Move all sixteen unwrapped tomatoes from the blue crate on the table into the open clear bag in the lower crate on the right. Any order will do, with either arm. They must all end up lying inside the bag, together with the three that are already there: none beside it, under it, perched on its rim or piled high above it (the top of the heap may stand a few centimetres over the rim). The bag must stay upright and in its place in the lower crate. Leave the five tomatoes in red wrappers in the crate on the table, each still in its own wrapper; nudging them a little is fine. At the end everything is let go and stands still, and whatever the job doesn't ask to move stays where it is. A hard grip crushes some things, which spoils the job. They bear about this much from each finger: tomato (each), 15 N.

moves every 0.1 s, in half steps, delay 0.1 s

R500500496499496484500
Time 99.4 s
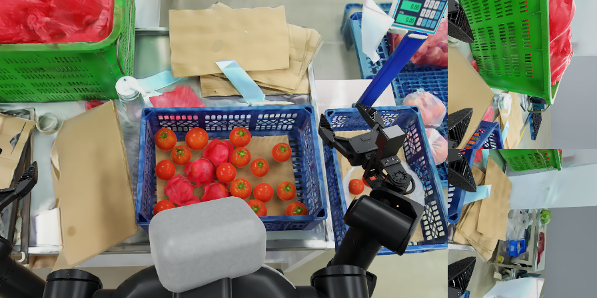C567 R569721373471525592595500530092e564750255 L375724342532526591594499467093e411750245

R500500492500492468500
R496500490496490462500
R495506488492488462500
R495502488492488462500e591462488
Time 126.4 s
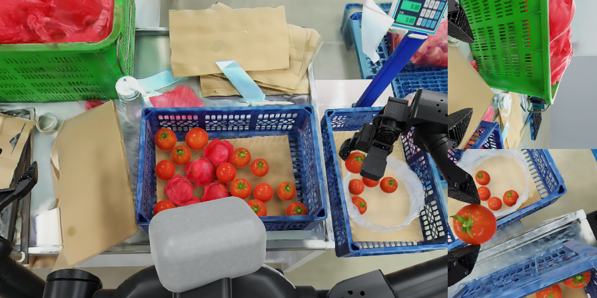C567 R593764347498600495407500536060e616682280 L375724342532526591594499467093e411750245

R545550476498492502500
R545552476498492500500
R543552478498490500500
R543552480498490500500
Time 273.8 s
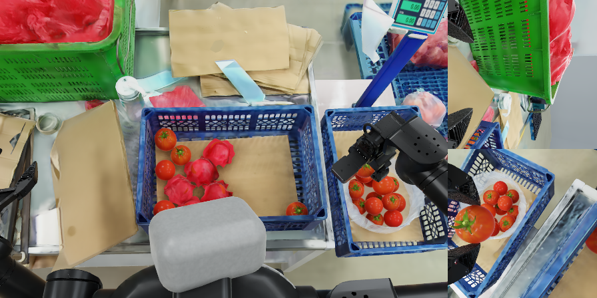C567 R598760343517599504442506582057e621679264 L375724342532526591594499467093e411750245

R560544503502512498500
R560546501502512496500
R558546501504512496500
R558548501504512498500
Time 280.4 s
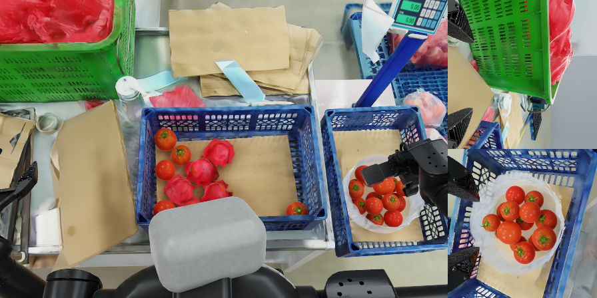C567 R630783344525597508471499596075e622681261 L375724342532526591594499467093e411750245

R466436502500490502500
R452420506500484504500
R440412505500482504500
R425414510500480504500
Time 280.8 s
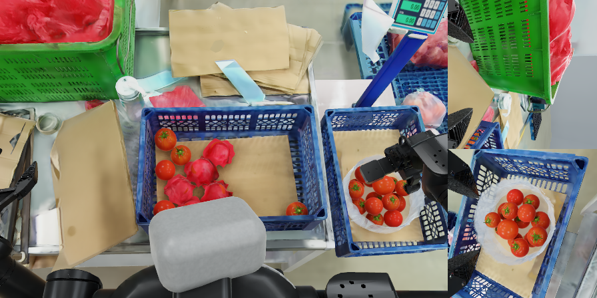C567 R621768343522597509462500593078e622678258 L375724342532526591594499467093e411750245

R417420510500478506500
R421438510500478506500
R431454511500482504500
R460478506500490502500
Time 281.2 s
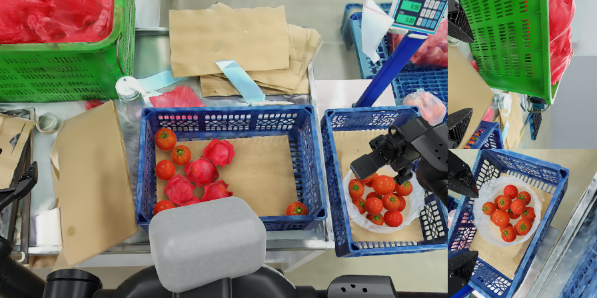C567 R606755345518598510450500587078e622677258 L375724342532526591594499467093e411750245

R458482506500490502500
R446480505498486502500
R427478510500482504500
R427480508500482504500
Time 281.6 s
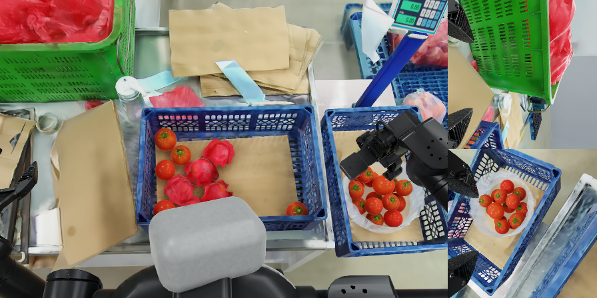C567 R596751346515598511443500582078e622677261 L375724342532526591594499467093e411750245

R427484508500482504500
R427488508500482504500
R427492508498482504500
R425494508498482504500
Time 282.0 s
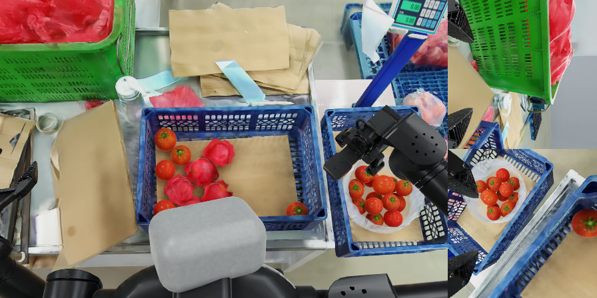C567 R582749347511599512433499574078e620678267 L375724342532526591594499467093e411750245

R425496508500482504500
R425498508500480502500
R427502508500480502500e484524539
R427504508500480504500e482526539
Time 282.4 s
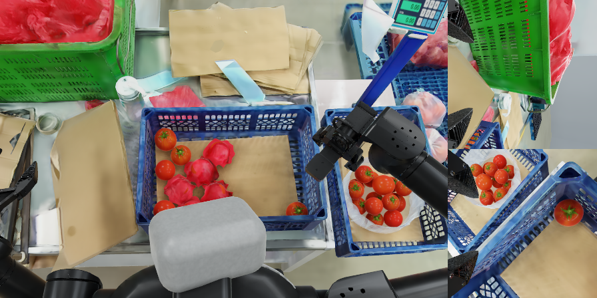C567 R568748349508599513424498565078e618681275 L375724342532526591594499467093e411750245

R428508504500482504500
R428508506500482504500
R426508506500480504500
R429510509500480502500
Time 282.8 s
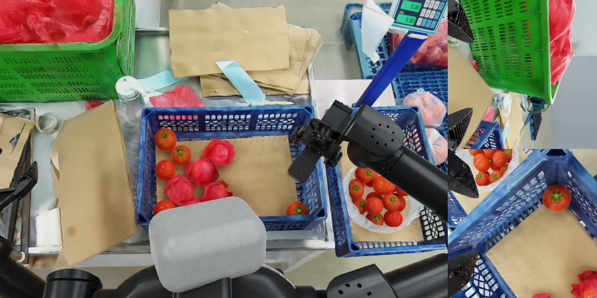C567 R553749350503599514416495554078e614685284 L375724342532526591594499467093e411750245

R431512509500482502500
R429512509500482504500
R429514509502482504500
R429514509502482502500
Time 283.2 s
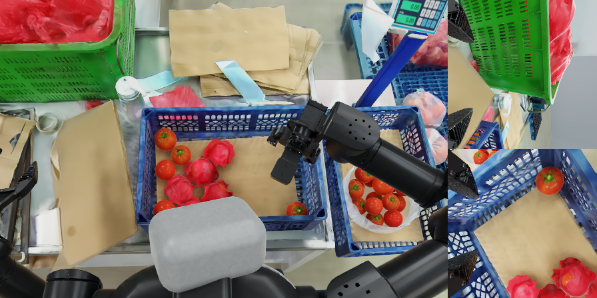C567 R539751352499599515410493543078e608688292 L375724342532526591594499467093e411750245

R430514507500482502500
R430514507500482502500
R431516509502482502500e464500540
R431516509502482502500e462498538
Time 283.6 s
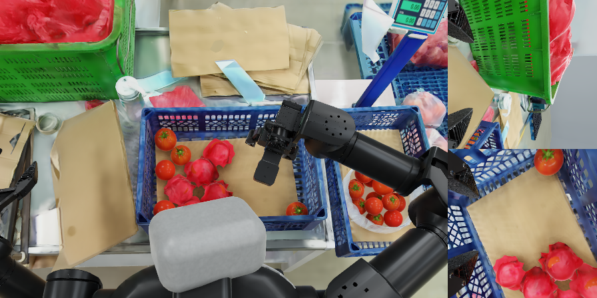C567 R524753353495599515405491531078e601691300 L375724342532526591594499467093e411750245

R433516509502484502500
R431516509502484502500
R432518507502484502500
R429518509502484502500
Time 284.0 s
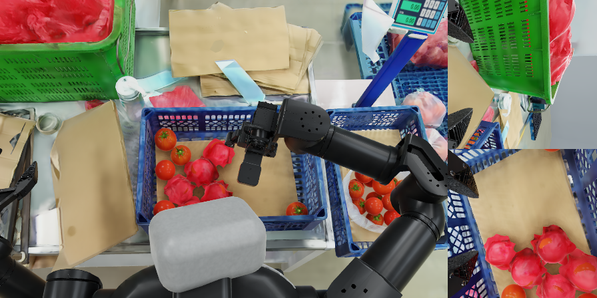C567 R511756355492598516403489520078e592692307 L375724342532526591594499467093e411750245

R431520509502484502500
R432520507502486502500
R432520507502486500500
R432520507502486500500
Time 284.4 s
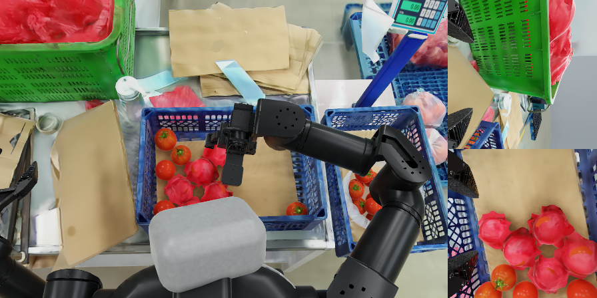C567 R497759357489598517401487509078e583694313 L375724342532526591594499467093e411750245

R431522509502486502500
R433522509502486502500
R434524507502488500500
R436524507502490500500
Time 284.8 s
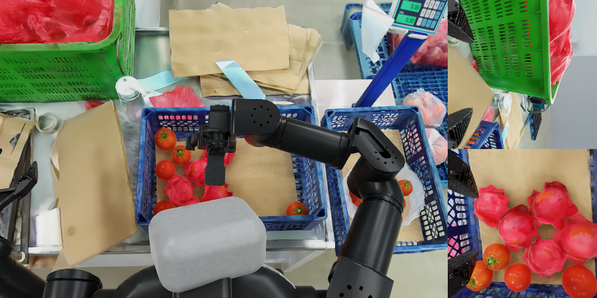C567 R483763358486597518401486500078e572695318 L375724342532526591594499467093e411750245

R460516504502494500500
R468514504502494500500
R466516504
R464516502500494500500
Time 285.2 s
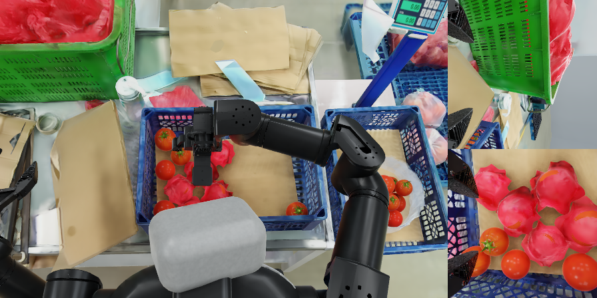C567 R475766359485597518401486495078e565696320 L375724342532526591594499467093e411750245

R474514503
R480512503
R482510501
R484510501
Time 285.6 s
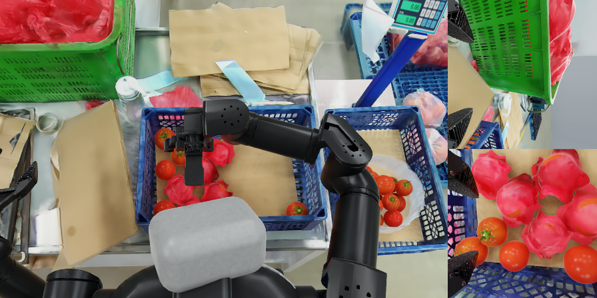C567 R470768360485597518401486493078e560697321 L375724342532526591594499467093e411750245

R486510501
R486510501
R486512499
R488512499
